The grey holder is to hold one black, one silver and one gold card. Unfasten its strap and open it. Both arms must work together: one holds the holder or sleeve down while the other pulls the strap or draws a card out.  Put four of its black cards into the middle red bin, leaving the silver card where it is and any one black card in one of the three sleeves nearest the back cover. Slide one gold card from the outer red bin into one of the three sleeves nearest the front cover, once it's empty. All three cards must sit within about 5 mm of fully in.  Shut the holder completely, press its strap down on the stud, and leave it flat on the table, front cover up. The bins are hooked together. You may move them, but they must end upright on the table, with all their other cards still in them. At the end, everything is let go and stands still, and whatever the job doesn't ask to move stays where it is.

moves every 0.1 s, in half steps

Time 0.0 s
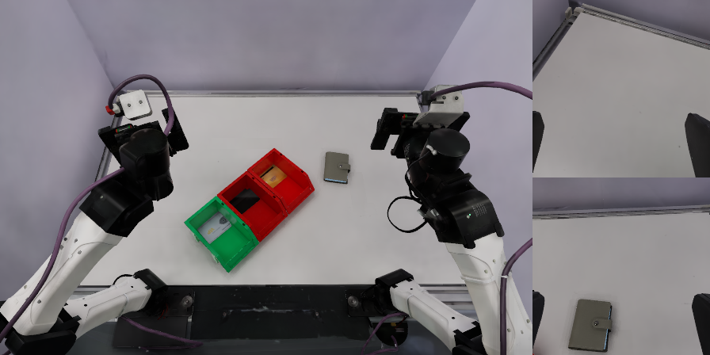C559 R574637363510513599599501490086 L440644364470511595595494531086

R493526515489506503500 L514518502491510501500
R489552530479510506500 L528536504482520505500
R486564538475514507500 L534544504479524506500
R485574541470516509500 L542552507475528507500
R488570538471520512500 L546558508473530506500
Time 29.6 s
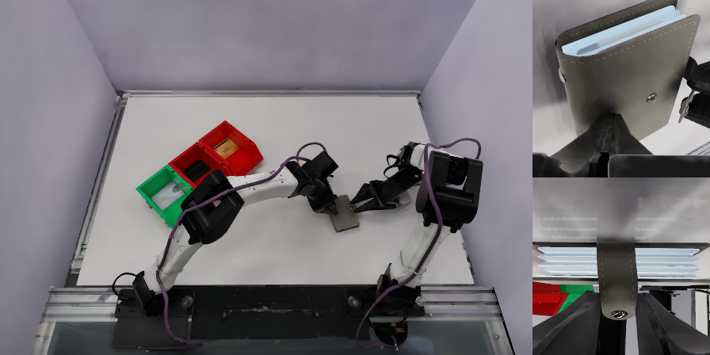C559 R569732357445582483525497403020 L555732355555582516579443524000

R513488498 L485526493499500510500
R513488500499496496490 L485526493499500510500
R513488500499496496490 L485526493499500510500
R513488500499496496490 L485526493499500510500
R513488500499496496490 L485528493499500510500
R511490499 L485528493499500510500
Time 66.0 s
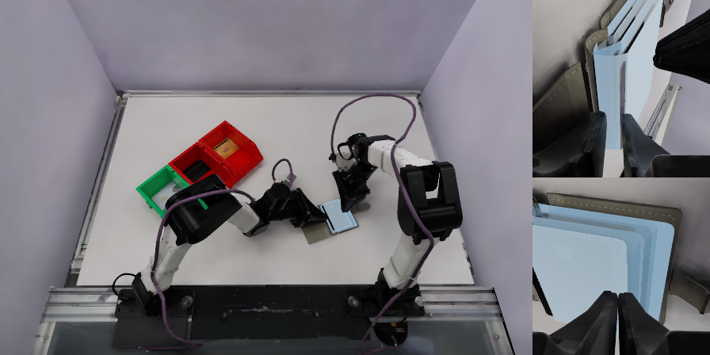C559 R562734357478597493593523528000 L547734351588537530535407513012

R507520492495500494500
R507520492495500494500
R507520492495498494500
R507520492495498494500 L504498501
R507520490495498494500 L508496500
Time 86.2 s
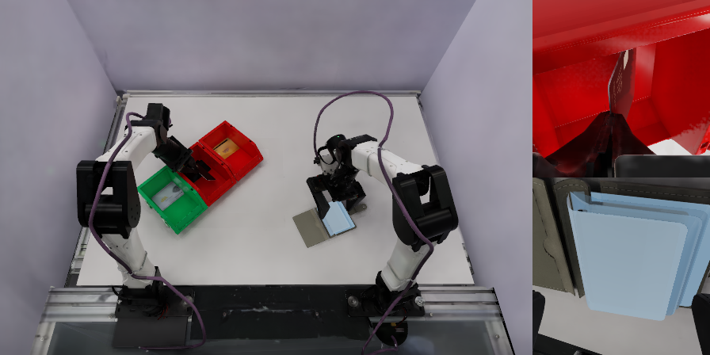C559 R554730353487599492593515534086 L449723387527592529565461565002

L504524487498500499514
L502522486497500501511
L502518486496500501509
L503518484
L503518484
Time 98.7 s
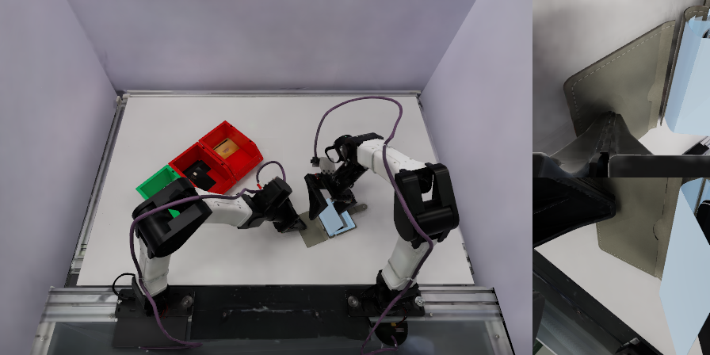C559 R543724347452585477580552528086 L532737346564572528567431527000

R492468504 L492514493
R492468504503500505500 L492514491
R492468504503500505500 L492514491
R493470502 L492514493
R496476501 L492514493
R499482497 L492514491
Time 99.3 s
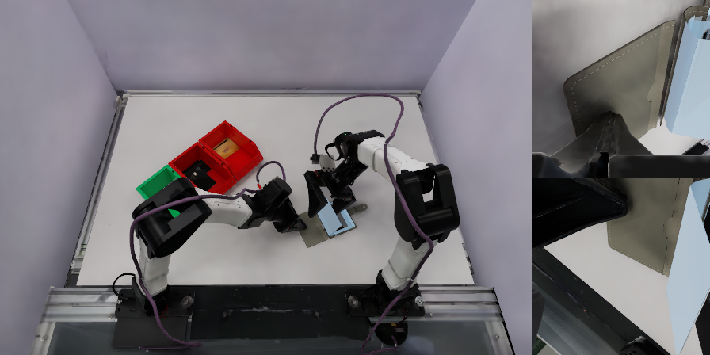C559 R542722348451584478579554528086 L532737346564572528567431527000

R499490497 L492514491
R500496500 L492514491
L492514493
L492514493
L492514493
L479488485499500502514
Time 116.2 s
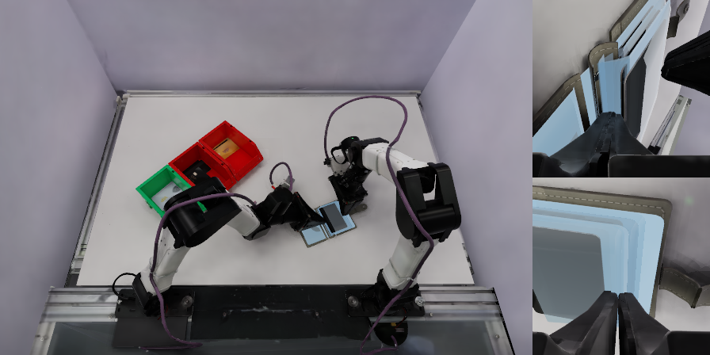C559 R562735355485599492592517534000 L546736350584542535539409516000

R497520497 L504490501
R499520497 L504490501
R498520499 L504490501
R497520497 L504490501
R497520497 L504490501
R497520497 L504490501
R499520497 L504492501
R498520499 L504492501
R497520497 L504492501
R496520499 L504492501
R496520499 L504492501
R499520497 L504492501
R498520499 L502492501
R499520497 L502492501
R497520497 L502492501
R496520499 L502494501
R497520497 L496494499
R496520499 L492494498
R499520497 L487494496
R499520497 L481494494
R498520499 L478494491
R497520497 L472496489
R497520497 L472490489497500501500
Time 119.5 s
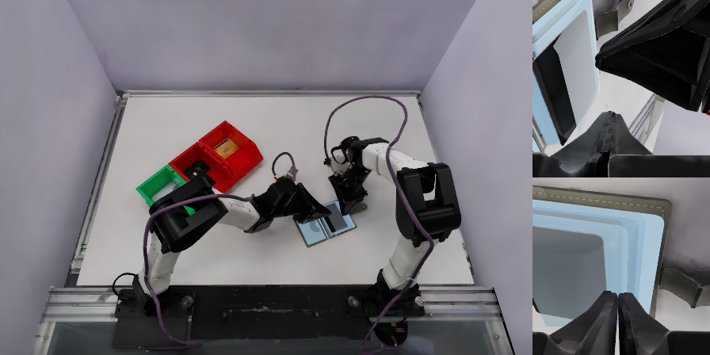C559 R562735355485599492592517534000 L548724351584541535538409515000

R498520499 L470550482489502522500
R496520499 L472546483490502520500
R496520499 L473540485492502519500
R497520497 L477536487493502517500
R498520499 L481532488494500513500
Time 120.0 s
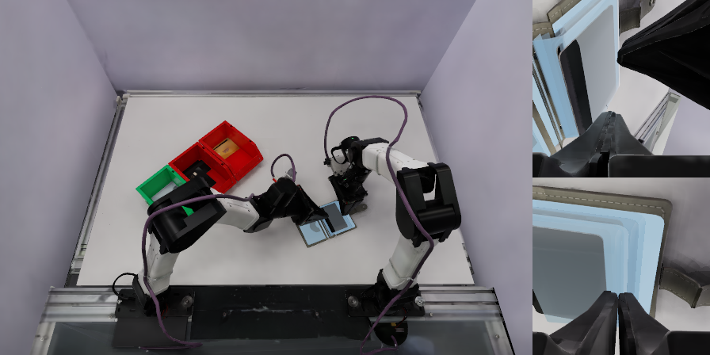C559 R562735355485599492592517534000 L546727350582546534543411517000

R498520499 L484528491495500509500
R498520499 L489520495496500505500
R496520499 L496510499
R497520497
R497520497
R499520497
R498520499 L509500505
R498520499 L515502507
R497520497 L522502509
R496520499 L527504513
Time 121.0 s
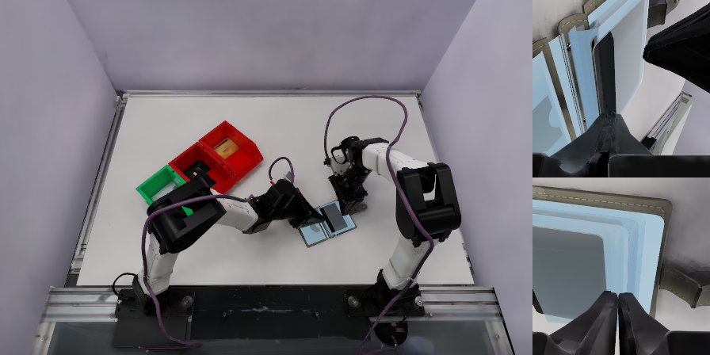C559 R562735355485599492592517534000 L545730349580550533546413519000

R496520499 L527506513
R499520497 L522510509
R499520497 L517514505
R498520499 L515514505
R496520499 L515516505
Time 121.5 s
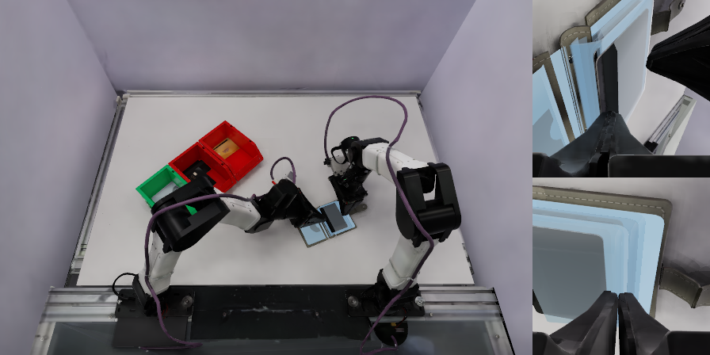C559 R562735355485599492592517534000 L546732350580551532547414519000

R496520499 L515514505
R497520497 L515514505
R498520499 L515514505
R498520499 L515510505
R498520499 L515508505
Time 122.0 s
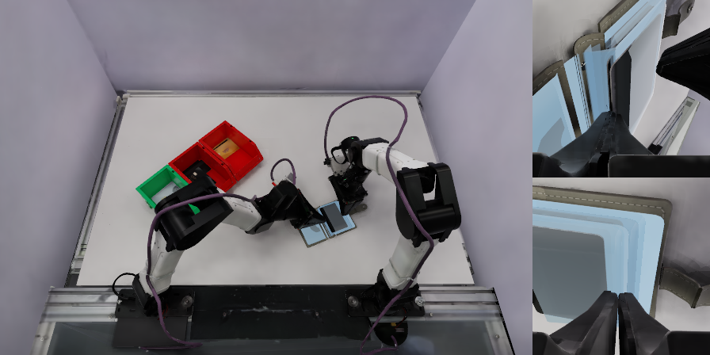C559 R562735355485599492592517534000 L546733350580550532547414519000

R496520499 L513506504
R497520497 L513506504
R497520497 L511506504
R499520497 L513506504
R499520497 L511506504
R498520499 L511506504
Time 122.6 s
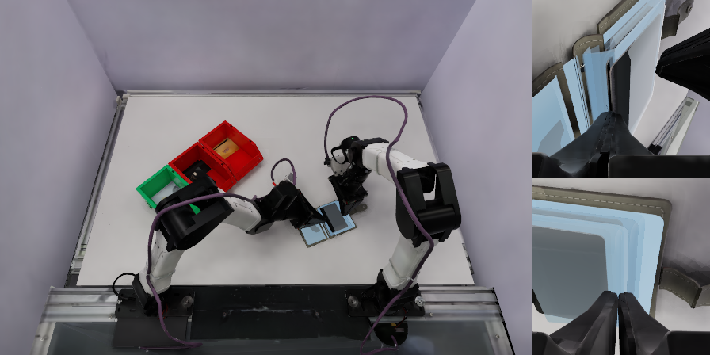C559 R562735355485599492592517534000 L546734350580550533546413519000

R497520497 L511506504
R497520497 L511506504
R496520499 L511506504
R498520499 L510506503
R499520497 L510504503
R499520497 L510504503
R497520497 L510506503
R496520499 L510506503
R496520499 L510504503
R499520497 L510504503
R499520497 L510504503
R498520499 L510504503
R497520497 L504498501
R497520497 L498492499
R497520497 L493486496
R497520497 L489480495
R499520497 L493472496
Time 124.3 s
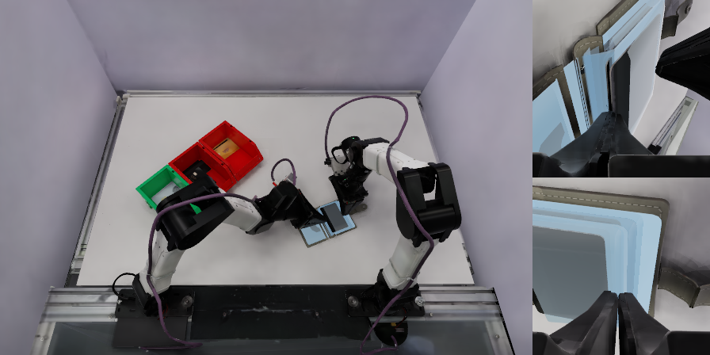C559 R562735355485599492593517534000 L546734350581549533546413518000

R499520497 L495464496
R499520497 L500460500
R497520497 L506458502
R497520497 L511464504
R497520497 L517468507
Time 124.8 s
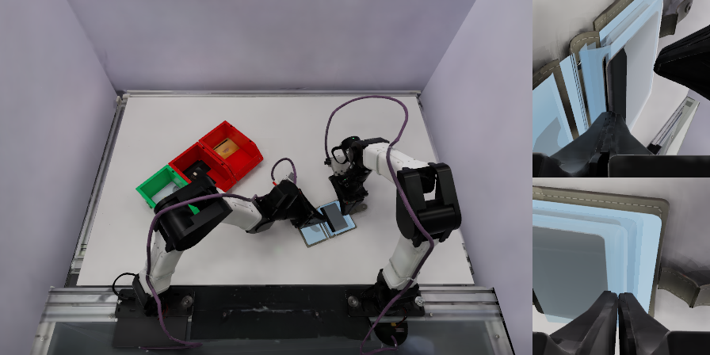C559 R562735355485599492593517534000 L546733350580551532547414519000

R499520497 L515468507
R499520497 L509480505
R498520499 L503492503
R497520497 L502494501
R496520499 L502492501
R496520499 L502494501
R499520497 L502492501
R499520497 L502494501
R499520497 L502492501
R497520497 L502492501
R497520497 L502494501
R497520497 L501492503
R497520497 L501494503
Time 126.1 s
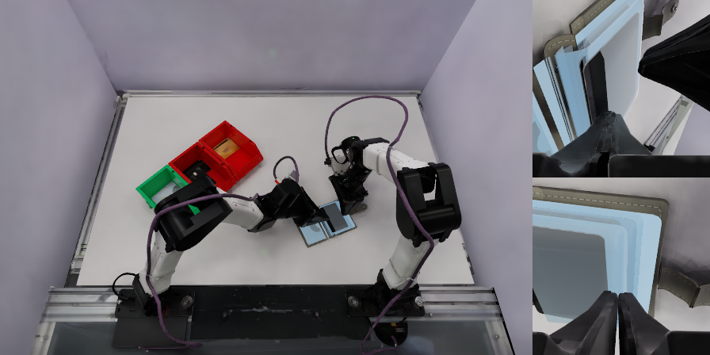C559 R562735355485599492593517534000 L548731350580550533546413518000

R499520497 L501494503
R499520497 L500496500
R499520497 L500496500
R497520497 L500496500
R497520497 L500496500
R497520497 L500496500
R499520497 L500496500
R499520497 L500496500
R499520497 L500496500
R497520497 L500496500
R497520497
R497520497 L500502500
R499520497 L500506500
R499520497 L500512500
R497520497 L500518500
R496520499 L500522500
R496520499 L500528500
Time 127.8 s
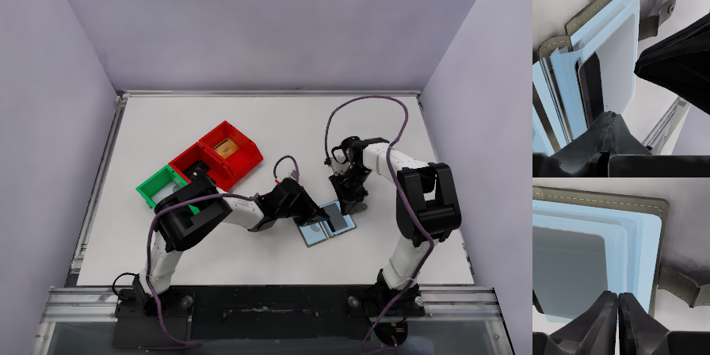C559 R562735355485599492593517534000 L548730351581549533546413519000

R499520497 L498530499
R499520497 L496532499
R499520497 L497534497
R497520497 L495532496
R496520499 L495532496
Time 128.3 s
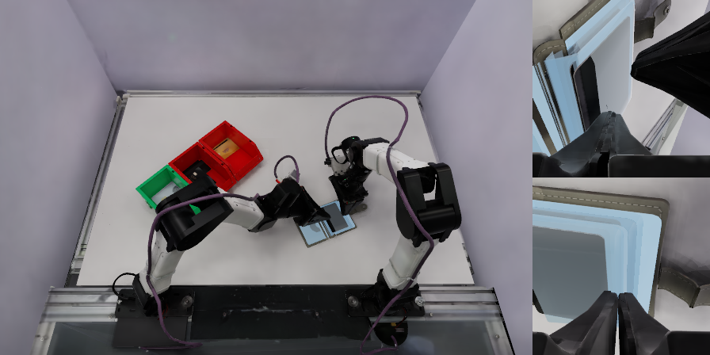C559 R562735355485599492593517534000 L549731351581548533544412518000

R496520499 L495530496
R498520499 L495522496
R498520499 L493520496
R498520499 L491518495496500505500
R497520497 L491518495496500507500
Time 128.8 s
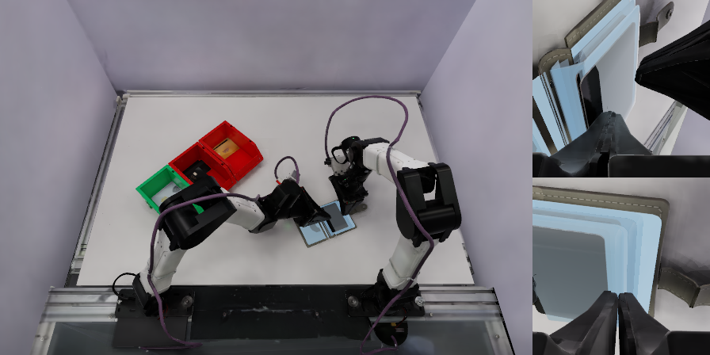C559 R562735355485599493593517534000 L549732351582547534543412517000

R497520497 L492518493496500507500
R497520497 L492518493496500507500
R499520497 L491518495496500507500
R499520497 L491516495496500507500
R499520497 L491516495496500507500
R497520497 L491516495496500505500
R497520497 L491514495496500505500
R497520497 L493514496
R499520497 L493514496
R499520497 L493512496
R498520499 L493512496
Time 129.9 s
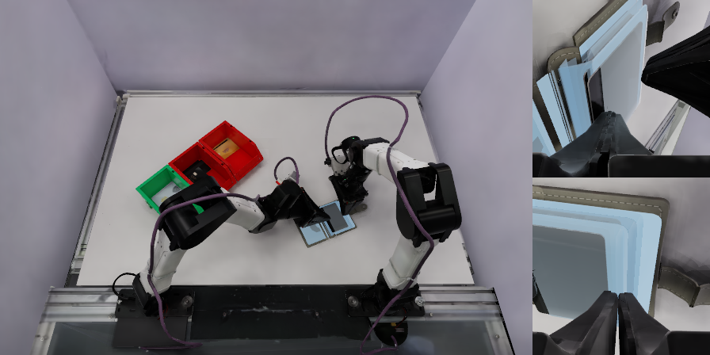C559 R562735355485599493593517534000 L549732351581548533544412518000

R497520497 L495510496
R497520497 L497508497
R497520497 L497508497
R498520499 L497508497
R499520497 L497508497
R499520497 L496506499
R497520497 L496506499
R497520497 L496506499
R496520499 L498504499
R498520499 L498504499
R499520497 L498504499
R498520499 L498504499
R496520499
R497520497 L498504499
R497520497 L498504499
R499520497 L498504499
R499520497
R499520497
R497520497 L494504498
R496520499 L491504495
R496520499 L487504494
R499520497 L483506493
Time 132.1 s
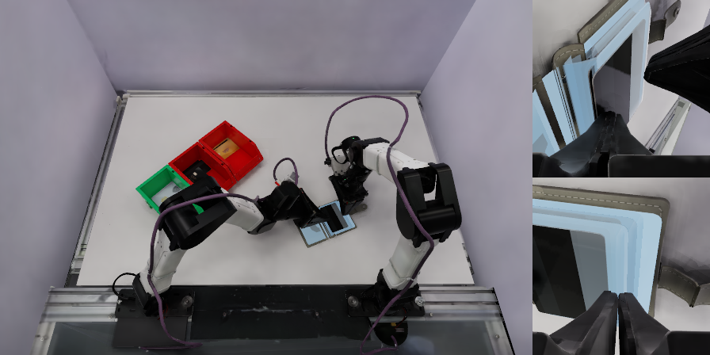C559 R562735355485599493593517534000 L548733351582547534544412518000

R499520497 L481506492
R499520497 L483504493
R497520497 L488504492
R496520499 L491504495
R497520497 L493504496
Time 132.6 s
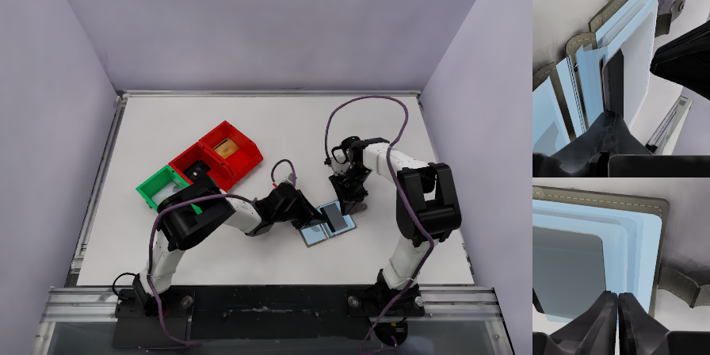C559 R562735355485599493593517534000 L547733350582547534543412518000

R499520497 L493504496
R499520497 L493504496
R498520499 L493504496
R497520497 L492502498
R497520497 L493502496
R499520497 L493504496
R499520497 L492504498
R499520497 L492504498
R496520499 L493504496
R496520499 L492502498
R499520497 L491502495500500500500
R499520497 L487502494501500496500
R499520497 L485502493504500493500
R499520497 L485500495503500490500
R498520499 L506474508510500480514
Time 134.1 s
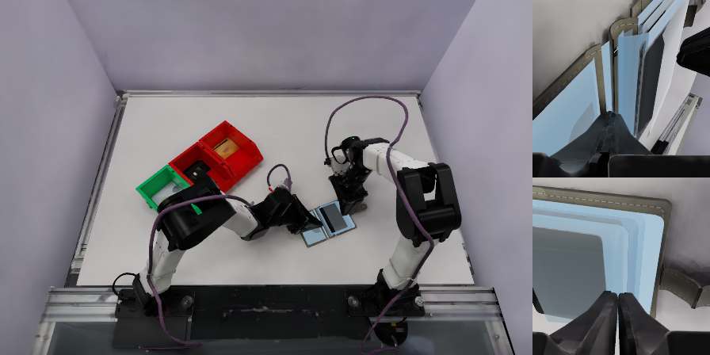C559 R562735355484598492593518534000 L544736347581547533544412518001

R500520500 L508476509510500480512
R498520499 L509480511508500480511
R500520500 L507486511508500481500
R500520500 L507486511505500485500
R501520498 L505486510504500489500
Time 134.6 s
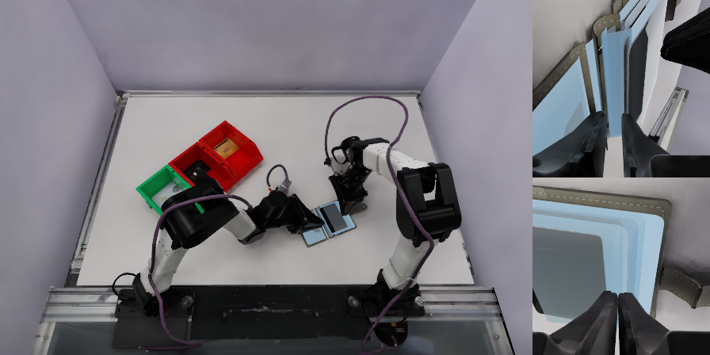C559 R562735355484598492593518534000 L544735347585539534537408514011

R501520498 L506486508503500490500
R500520500 L505488510502498492500
R500520500 L503490509502498494500
R499520497 L504490508
R498520499 L504490508
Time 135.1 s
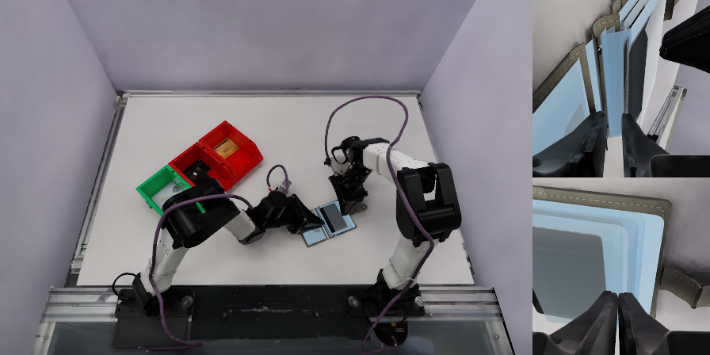C559 R562735355484598492593518534000 L544735347586538534536408514011

R501520498 L504490508
R500520500 L504490508
R500520500 L505490506
R501520498 L505490506
R500520500 L505490506
R501520498 L505490506
R500520500 L505490506
R500520500 L505490506
R500518500 L505492506
R501520498 L505490506
R500520500 L505492506
R498520499 L505492506
R498520499 L503488505
R501520498 L501486503
R500520500 L503486505
R500520500 L505488506
R500520500 L505488506
R500520500 L505488506
R500520500 L505488504
R501520498 L505488504
R500520500 L505488504
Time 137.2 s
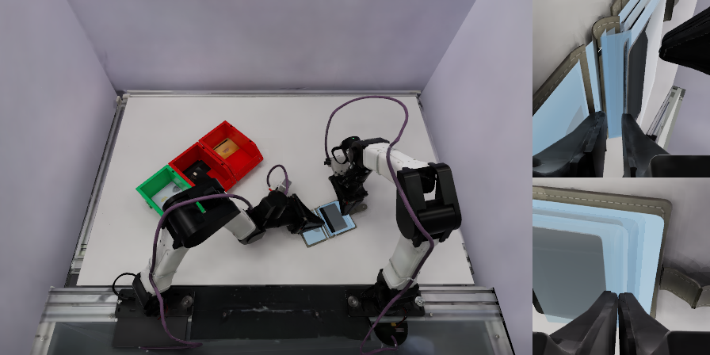C559 R562735355484598492593518534000 L544735348586538534535408515011

R500520500 L505488504
R500520500 L503488503
R501520498 L503488503
R500520500 L504488501
R500520500 L504490501
R498520499 L504490501
R498520499 L504490501
R501520498 L504490501
R500520500 L504490501
R500520500 L502490501
R500520500 L502490501
R501520498 L502490501
R500520500 L503490499
R500520500 L502490501
R500520500 L502492501
R500520500 L504488501
R500520500 L504484501
R500520500 L506486502
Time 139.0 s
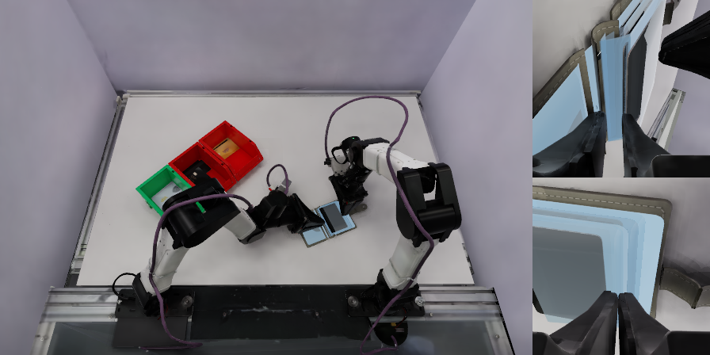C559 R562735355484598492593518534000 L544735348585539535536408515012

R500520500 L510486503
R500520500 L511486504
R501520498 L513488504
R500520500 L514486502
R500520500 L512486502
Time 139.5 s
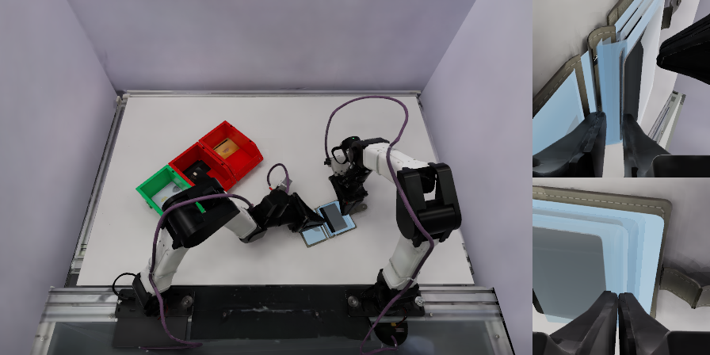C559 R562735355484598492593518534000 L545735349585539535536408515012

R500520500 L511488499
R501520498 L509490499
R500520500 L509490499
R498520499 L509488499502502494500
R498520499 L509490499
R500520500 L507492498
R501520498 L507492498
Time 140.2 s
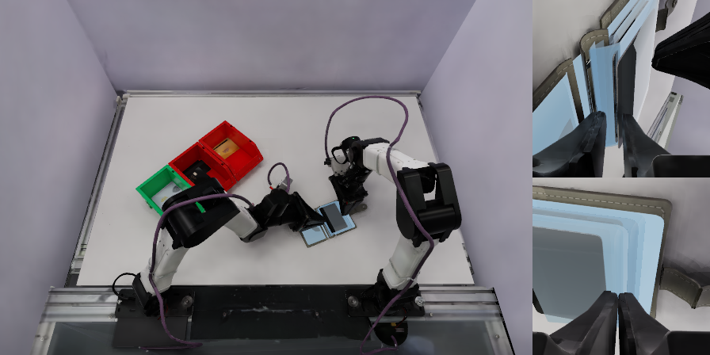C559 R562735355484598492593518534000 L545734349585539536536408515012

R500520500 L505494497
R500520500 L504496499
R500520500
R500520500
R500520500 L499504497
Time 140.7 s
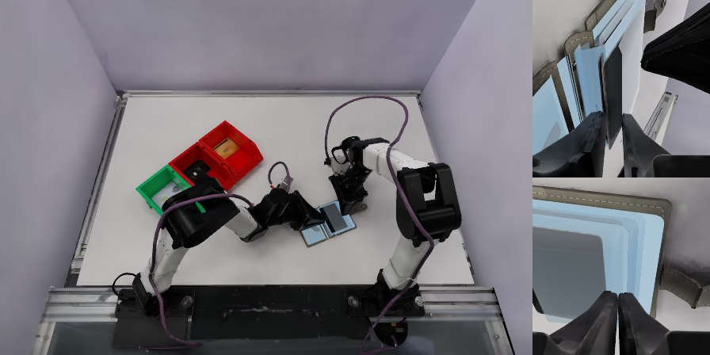C559 R562735355484598492593518534000 L546732350586537536534407514012

R500520500 L499506497
R500520500 L499506497
R500520500 L499506497
R500520500 L499508497
R500520500 L499508497
R500520500 L498508499
R501520498 L500510500
R500520500 L500508500499500502495
R500520500 L503506499499500502495
R500520500 L502500501500500500495
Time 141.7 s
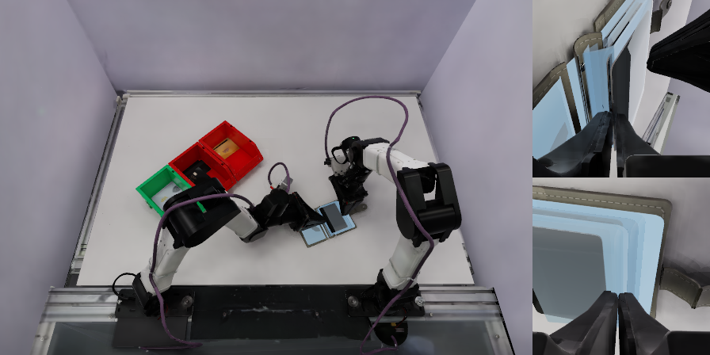C559 R562735355484598492593518534000 L546733350586537536534407515004

R500520500 L502500501500500500496
R501520498
R501520498
R500520500
R498520499
R498520499 L499500502500500500505
R501520498
R500520500
R500520500
R500520500
R500520500
R501520498
R500520500
R500520500
R500520500
R501520498
R501520498
R500520500
R500520500 L495492496498500508500
R501520498 L487484494495500515500
R500520500 L485480493489500528514
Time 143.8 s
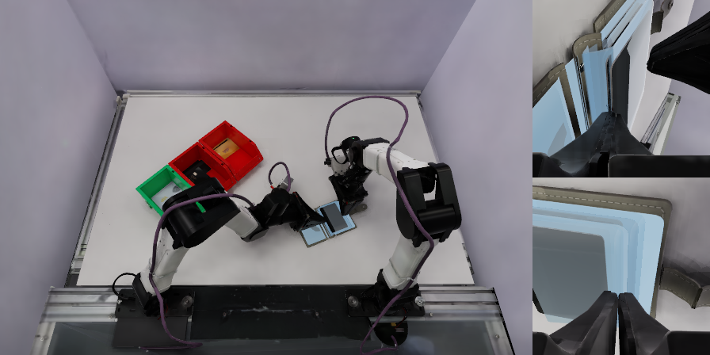C559 R562735355484598492593518534000 L546733350585539536535408515000

R500520500 L483476495486500540510
R500520500 L485472495486500546508
R500520500 L481478494484500552500
R501520498 L474494488482500557500
R500520500 L468510482478500562500
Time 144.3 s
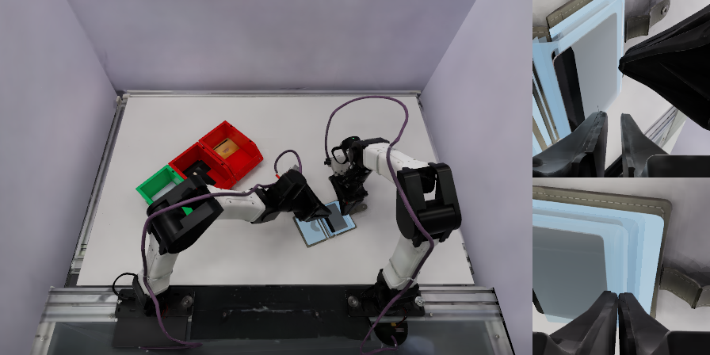C559 R562735355484598492593518534000 L548726352575559530554419524010

R499520497 L465516479478502564500
R501520498 L465520479477502566500
R500520500 L465532479477502568500
R500520500 L463554478476502572500
R500520500 L456568474473502573500
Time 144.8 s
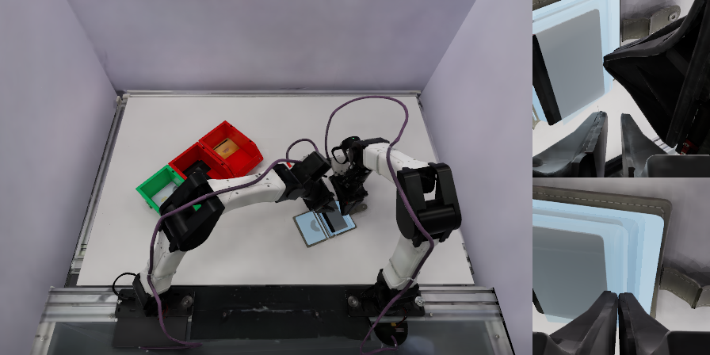C559 R562735355484598492593518534000 L552722353557579523573439531010

R500520500 L452566473473502573500
R501520498 L448558473480500559500
R501520498 L446550473486502544500
R500520500 L444548470490502532500
R500520500 L457536478495502524500
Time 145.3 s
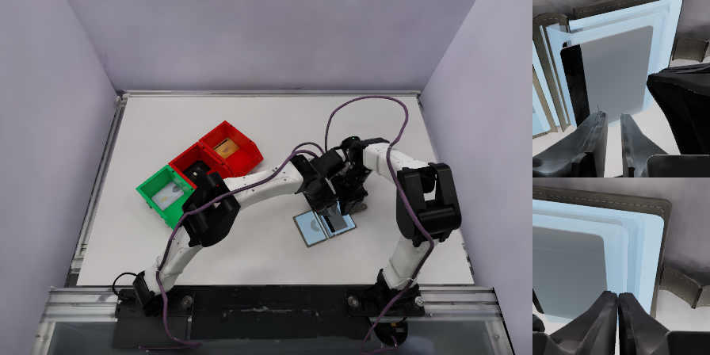C559 R562735355484598492593518534000 L551728352539591515584458535010

R498520499 L467530484497502518500
R500520500 L469526486497502516500
R501520498 L469526484497502516500
R500520500 L469526484497502516500
R501520498 L471526485497502516500
R500520500 L473524485498502514500
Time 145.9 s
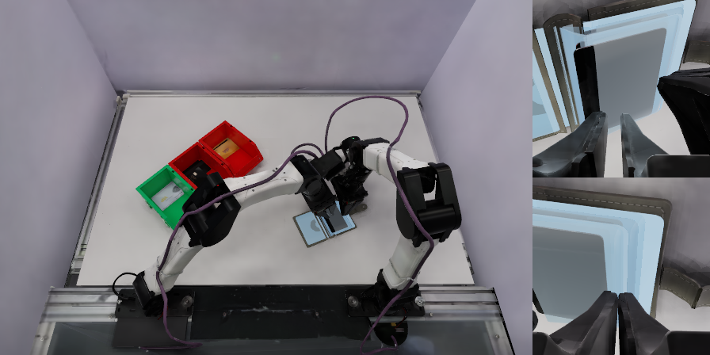C559 R562735355484598492593518534000 L549729351536592515585461535010

R500520500 L476522488498502512500
R500520500 L482518490497502510500
R500520500 L491510495
R500520500
R500520500
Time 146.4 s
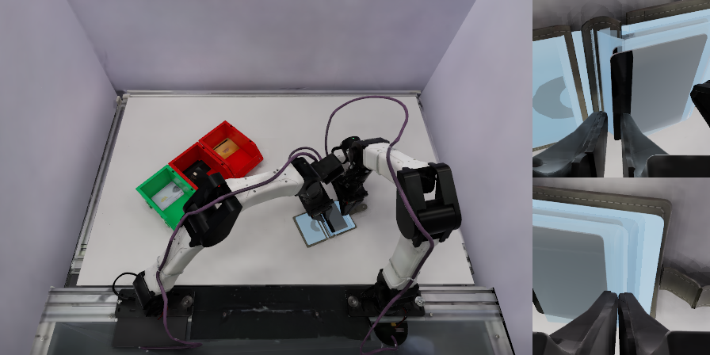C559 R562735355484598492593518534000 L546732350531594513587466535010

R501520498 L503496503
R500520500 L505494504
R500520500 L505494504
R501520498 L505494504
R500520500 L505494504
R500520500 L505494504
R501520498 L505494504
R500520500 L505494504
R500520500 L505494504
R501520498 L503494503
R500520500 L504494501
R501520498 L502496501
R498520499
R499520497
R501520498
R500520500
R500520500 L502502501
R500520500 L502506501
R500520500 L502510501
R500520500 L504512501
R500520500 L504518501
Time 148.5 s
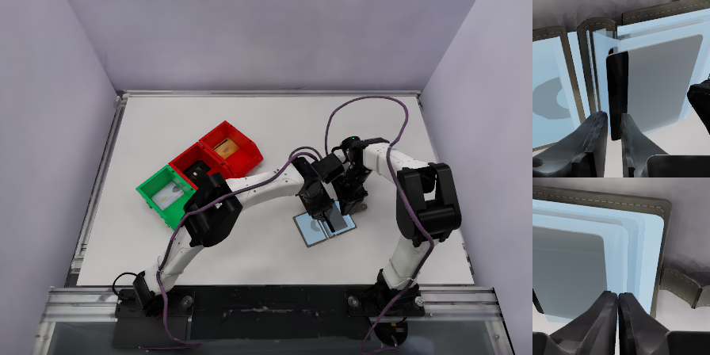C559 R562735355484598492593518534000 L547732350531594513587466535010

R500520500 L502524501
R500520500 L502522501
R500520500 L500526500
R501520498 L498532499
R501520498 L495534496
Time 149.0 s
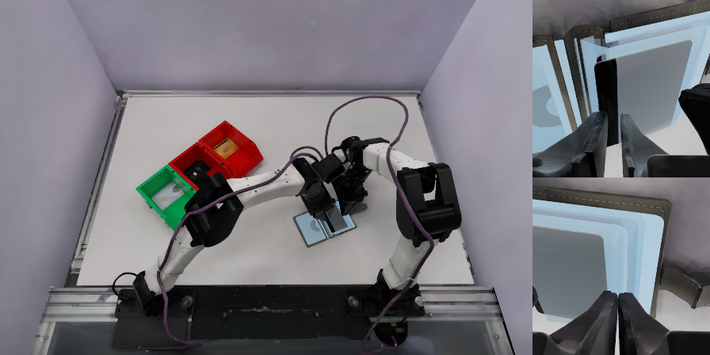C559 R562735355484598492593518534000 L548733351533593515587464534010

R501520498 L491534495
R500520500 L488532492
R500520500 L488532492
R500520500 L488530492
R501520498 L488530492
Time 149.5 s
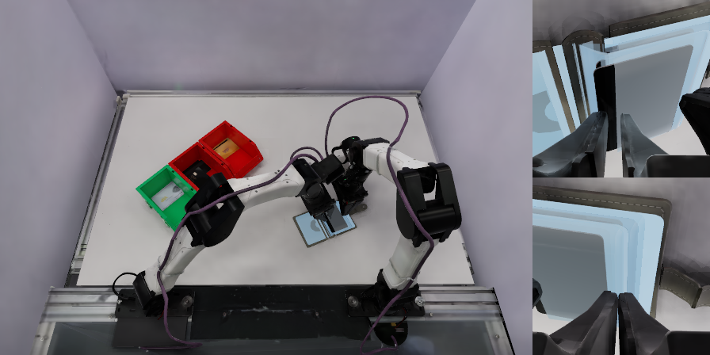C559 R562735355484598492593518534000 L548733351534593515586463534010

R500520500 L488528492
R500520500 L488526492
R500520500 L488526492
R501520498 L488526492
R500520500 L488526492
R501520498 L488526492
R500520500 L488526492
R500520500 L488526492498500506500
R501520498 L488526492498500506500
R500520500 L488526492498500506500
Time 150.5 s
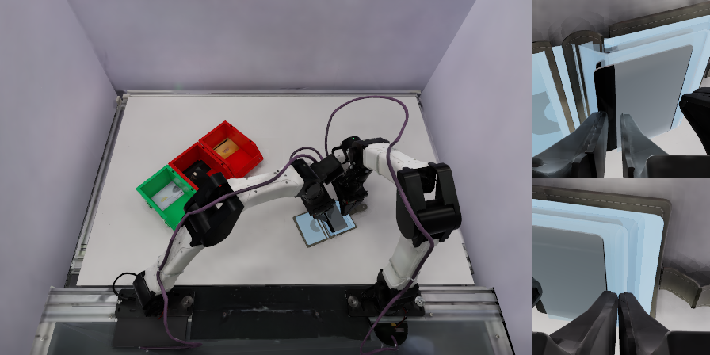C559 R562735355484598492593518534000 L548733351535593515586462534010

R500520500 L487526494498500506500
R499520497 L488526492498500506500
R500520500 L484526491498500506500
R500520500 L478526489498500508500
R501520498 L474528488498500508500
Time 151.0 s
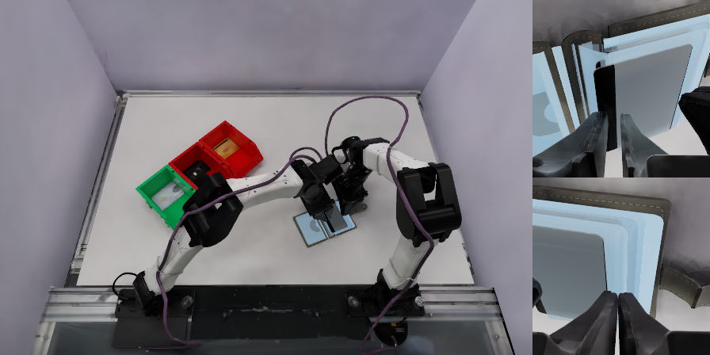C559 R562735355484598492593518534000 L548733351536592515586461534010

R500520500 L471528487498500508500
R500520500 L467528484495500509500
R501520498 L462528482495500511500
R500520500 L464528482494500513500
R500520500 L464528480493500515500
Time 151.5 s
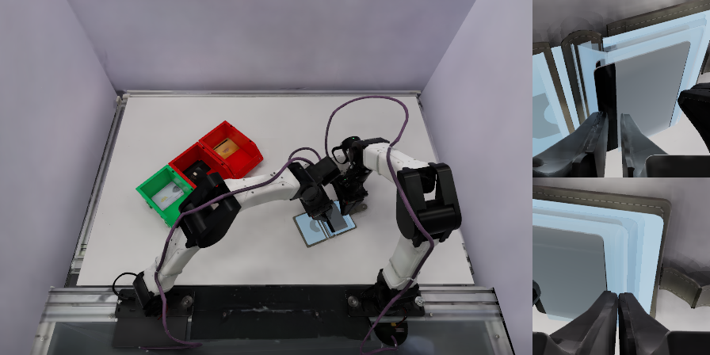C559 R562735355484598492593518534000 L548733351539591517584458533010

R500520500 L464528480491500516500
R501520498 L464528480491500516500
R500520500 L464528480493500517500
R500520500 L465528479491500516500
R500520500 L466528481493500515500
R500520500 L467526485493500515500
R500520500 L467526484493500515500
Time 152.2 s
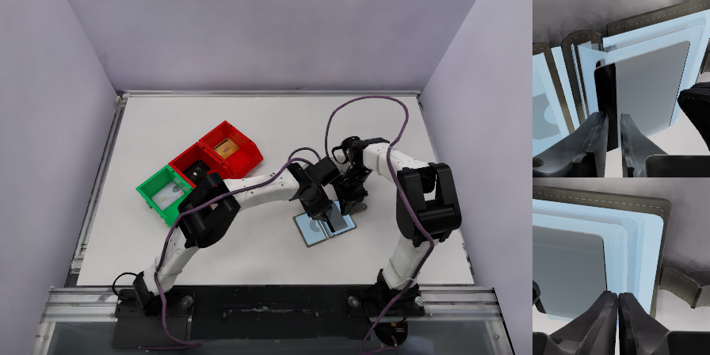C559 R562735355484598492593518533000 L548733351539590518584457533010

R500520500 L467526484491500516500
R500520500 L467526484491500516500
R500520500 L467526484491500516500
R500520500 L468526482491500516500
R501520498 L468526482493500517500
R500520500 L468526482493500517500
R500520500 L468526482491500514500
R501520498 L467526484491500516500
R500520500 L500500500500500500500
R500520500 L500500500
R500520500
R500520500
R501520498 L499498497499500504500
R500520500 L499494497495500509500
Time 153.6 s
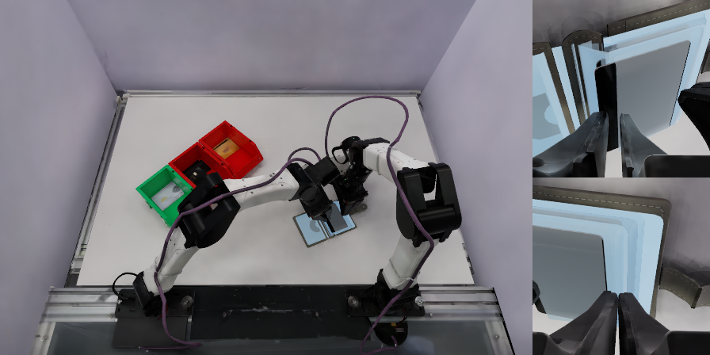C559 R562735355484598492593518533000 L548733351539590517584457533010

R500520500 L497492497494500513500
R500520500 L498488499493500515500
R500520500 L500490500497500510500
R500520500 L498492499498500506500
R500520500 L500494500
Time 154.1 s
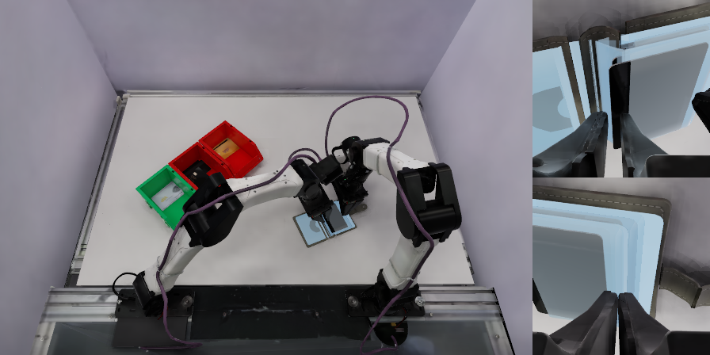C559 R562735355484598492593518533000 L546734349531594512587467535010

R500520500 L503494503
R501520498 L517486512506500494500
R500520500 L526478517510500488500
R500520500 L529474520510500487500
R500520500 L529474520510500487500
R500520500 L529474520510500487500
R500520500 L529474520510500487500
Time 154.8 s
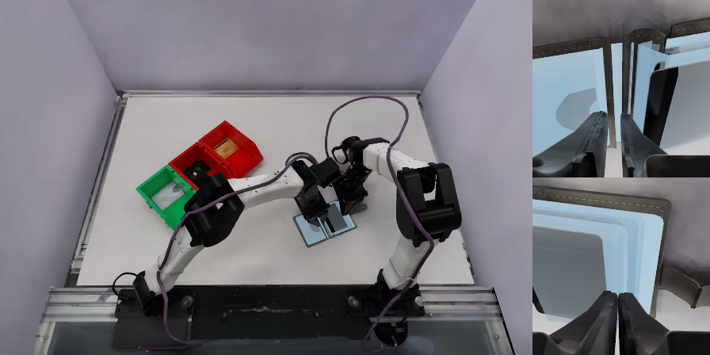C559 R562735355484598492593518533000 L543736348527596510589472536010

R500520500 L529474520510500487500
R500520500 L528476517510500488500
R500520500 L522478511507500490500
R500520500 L517478507504500493500
R500520500 L513480504502500492500
